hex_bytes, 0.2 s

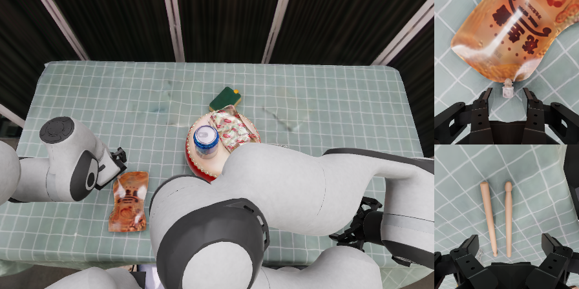R 334 744 71, -35 91 22, -53 1 -85, 85. L -325 825 228, 0 100 0, -72 0 -69, 40. Camera 854, 1 93 36, 100 -1 0

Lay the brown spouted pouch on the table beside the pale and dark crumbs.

800800800800800800000800800800800800800879
